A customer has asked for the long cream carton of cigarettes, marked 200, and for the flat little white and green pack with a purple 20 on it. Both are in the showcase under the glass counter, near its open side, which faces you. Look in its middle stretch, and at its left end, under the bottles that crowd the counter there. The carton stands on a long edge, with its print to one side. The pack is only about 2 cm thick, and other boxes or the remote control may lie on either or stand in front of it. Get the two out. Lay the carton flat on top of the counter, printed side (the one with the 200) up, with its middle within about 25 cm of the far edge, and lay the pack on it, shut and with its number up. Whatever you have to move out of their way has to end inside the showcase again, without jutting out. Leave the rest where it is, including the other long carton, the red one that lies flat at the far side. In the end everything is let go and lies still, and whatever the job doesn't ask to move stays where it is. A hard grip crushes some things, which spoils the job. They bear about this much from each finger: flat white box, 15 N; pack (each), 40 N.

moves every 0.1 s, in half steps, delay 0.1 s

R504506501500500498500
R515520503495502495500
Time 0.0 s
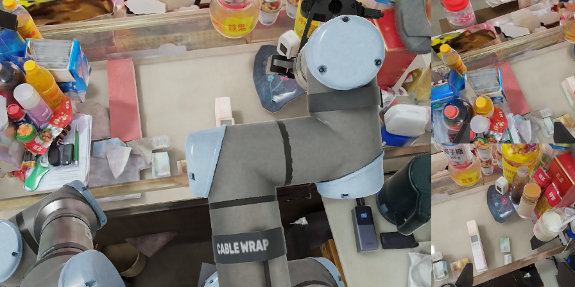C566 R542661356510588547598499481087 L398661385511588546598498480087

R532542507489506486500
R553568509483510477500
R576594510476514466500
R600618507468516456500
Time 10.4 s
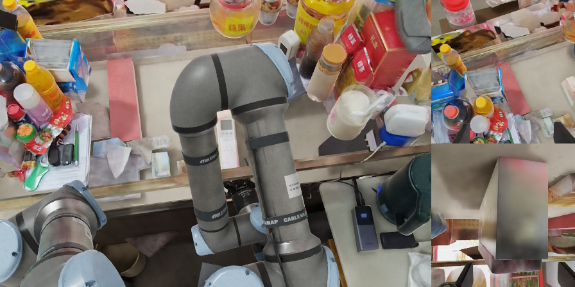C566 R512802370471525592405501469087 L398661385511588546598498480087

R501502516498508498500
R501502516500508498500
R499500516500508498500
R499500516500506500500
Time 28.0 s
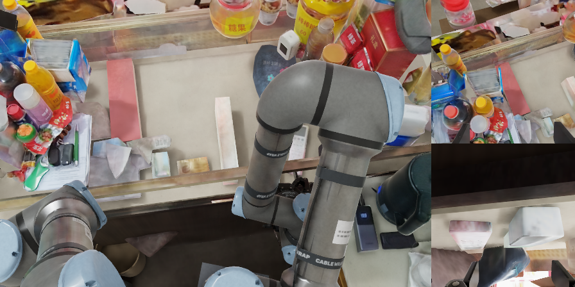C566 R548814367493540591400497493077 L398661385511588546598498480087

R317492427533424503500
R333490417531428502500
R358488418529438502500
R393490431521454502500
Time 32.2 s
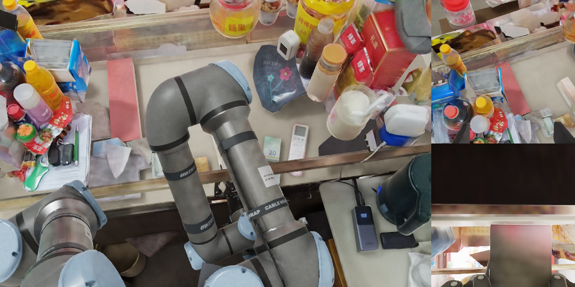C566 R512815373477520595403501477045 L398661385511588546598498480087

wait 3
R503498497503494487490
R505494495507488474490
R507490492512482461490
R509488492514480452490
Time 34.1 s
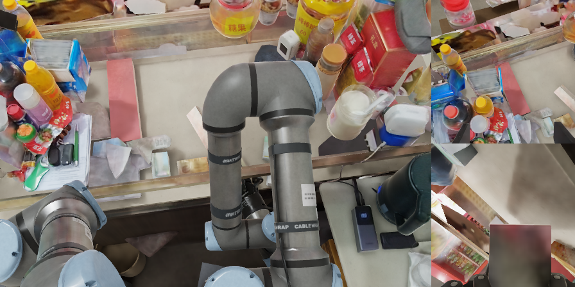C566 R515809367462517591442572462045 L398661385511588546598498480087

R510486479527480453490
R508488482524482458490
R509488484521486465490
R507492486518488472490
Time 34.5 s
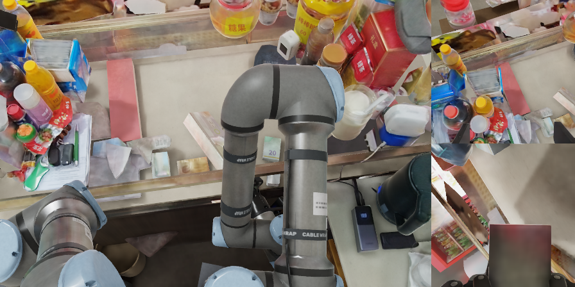C566 R516808365458515589460585467045 L398661385511588546598498480087

R505492487517490474490
R506494489516490478490
R504494489514492481490
R504494491513492483490
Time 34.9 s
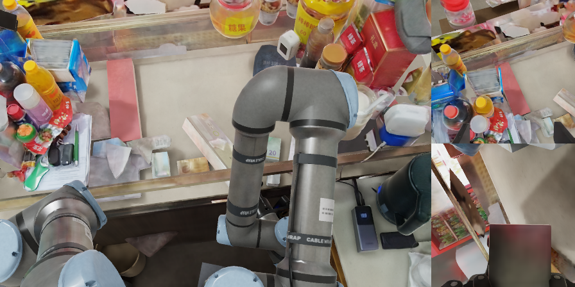C566 R517807363456514589470591471045 L398661385511588546598498480087

R504494491511494483490
R503494493511494485490
R503496493508496488490
R503498493508496488490
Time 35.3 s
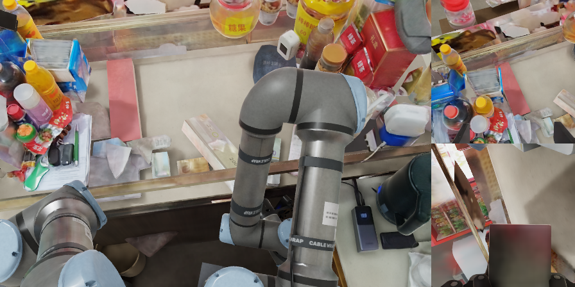C566 R517806362454512588477594475045 L398661385511588546598498480087

R503498493508496488490
R503496493510496488490
R503496493510496488490
R503496493510496488490
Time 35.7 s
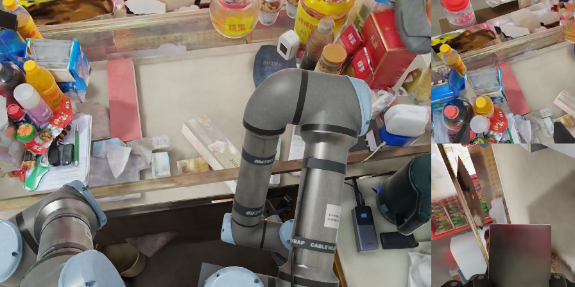C566 R517806361453512588482596478045 L398661385511588546598498480087

R503496493510494488490
R503498493510494488490
R503498493510494488490
R503498495508496490490
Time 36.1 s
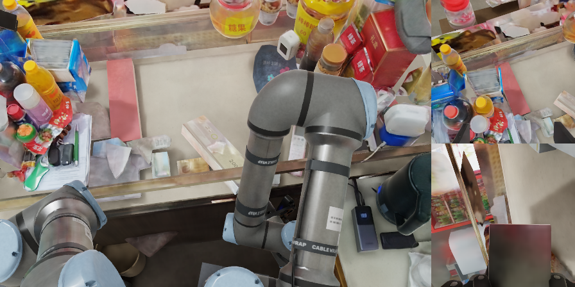C566 R518805361452511587487597481045 L398661385511588546598498480087

R501498496505498495490
hold
hold
hold
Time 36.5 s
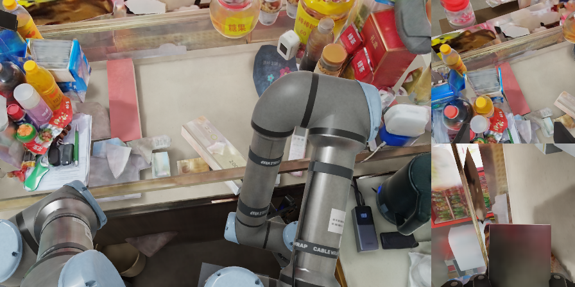C566 R518805361452510587490598483045 L398661385511588546598498480087

hold
hold
hold
hold
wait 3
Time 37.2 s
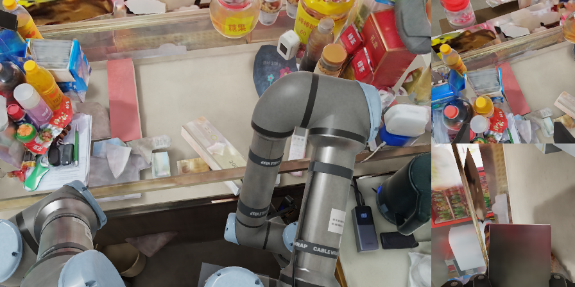C566 R518805360452510587490598483045 L398661385511588546598498480087

R510498498500502498490
R536492486498508492490
R573484468497518486490
R611472444495530478490
R643462414492542473490
R661450382489550470490
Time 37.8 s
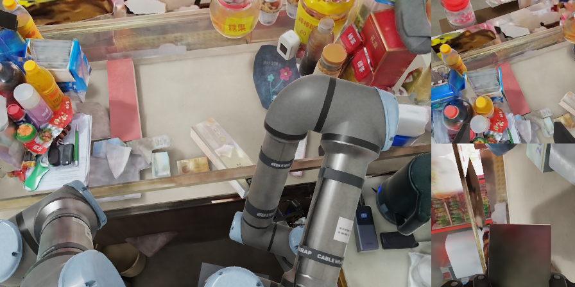C566 R527803355460514591494598482045 L398661385511588546598498480087

R665442352487554468490
R652434329485558468490
R629430317484556471490
R600430317484554475490
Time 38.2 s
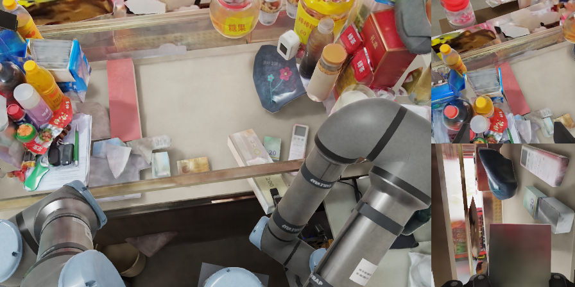C566 R547796338484523596503597477045 L398661385511588546598498480087

R571434332485548479490
R545442357488540482490
R526454392491530488490
R514468432494520491490
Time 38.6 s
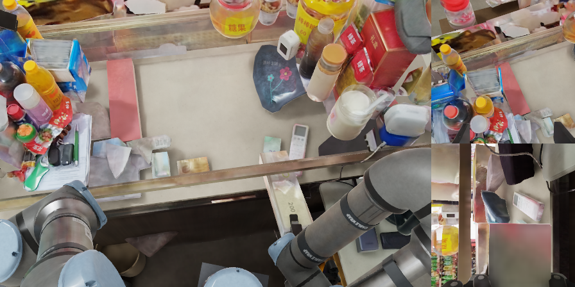C566 R556789318505529595506595470045 L398661385511588546598498480087

R508480460497512495490
R504490481498506498490
R502494491
R501498496
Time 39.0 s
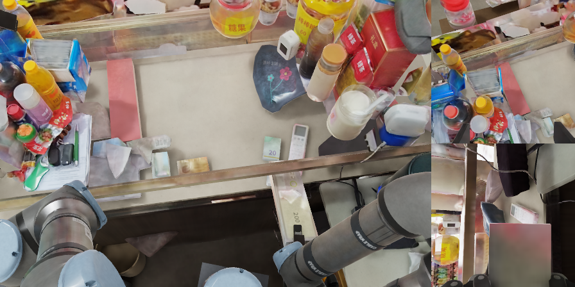C566 R556787313510531595506595469045 L398661385511588546598498480087

hold
hold
hold
hold
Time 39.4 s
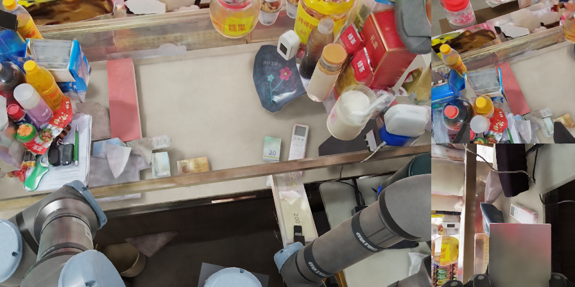C566 R556787313511531594506595468045 L398661385511588546598498480087

hold
R505498497500502500490
R519490482500510500490
R536478460498520502490
R555462431498532502490
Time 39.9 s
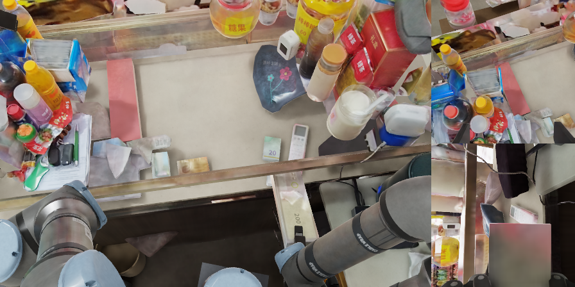C566 R558786312513531594505595468045 L398661385511588546598498480087

R569446403497544505490
R574430376497554507490
R572416358500560508490
R559406346500564508490
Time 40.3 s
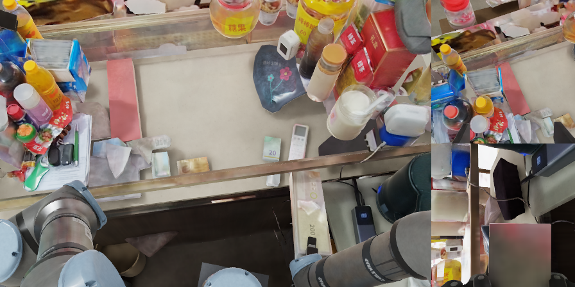C566 R566779300529532590497594467045 L398661385511588546598498480087

R545402345502562508490
R528404355504558507490
R515414376504550507490
R505434407503538505490
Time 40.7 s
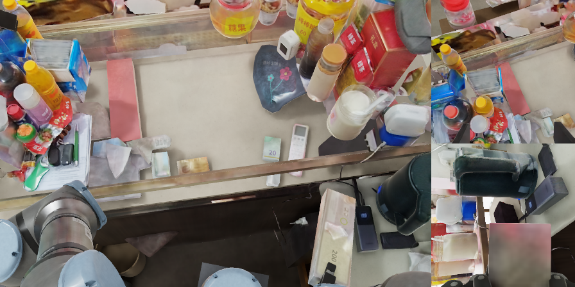C566 R572768282550533580486594470045 L398661385511588546598498480087

R501456438503526503490
R499474465502514502490
R498486482502508500490
R498494492
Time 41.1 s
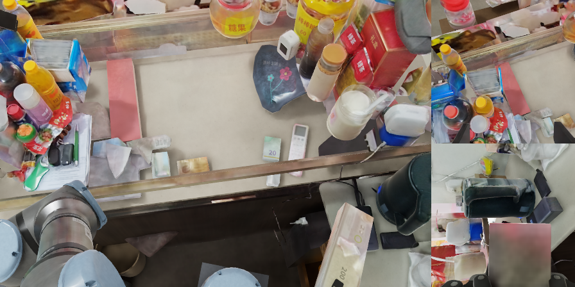C566 R572763275558533575482594472045 L398661385511588546598498480087

R499498496
hold
hold
hold
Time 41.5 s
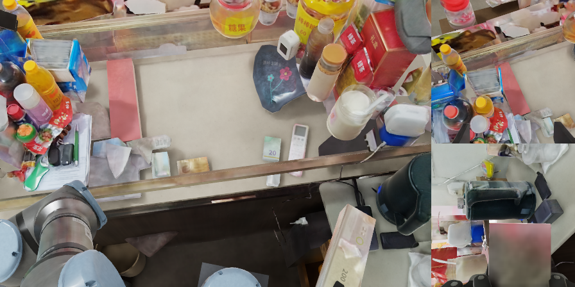C566 R572762274559532574482595473045 L398661385511588546598498480087

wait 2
R499498506500498502490
R502492520502492500490
R503480542504484499490
R502466569508472498490
R498452598512462498490
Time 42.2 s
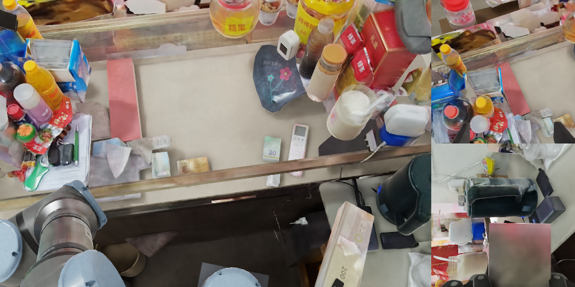C566 R572761277555531577483595473045 L398661385511588546598498480087

R490440627516450497490
R475428651518442498490
R456418669522432499490
R434410680523426501490
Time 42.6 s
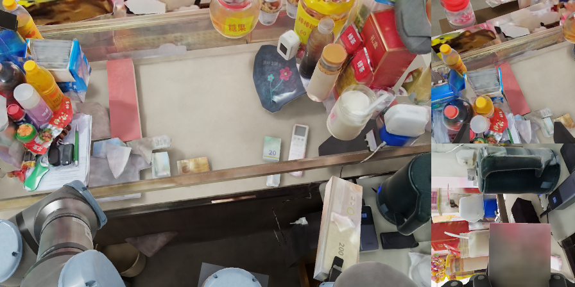C566 R571754293538526589489597477045 L398661385511588546598498480087

R408404683526422505490
R385402678524418507490
R364402668524416509490
R350404649523418511490
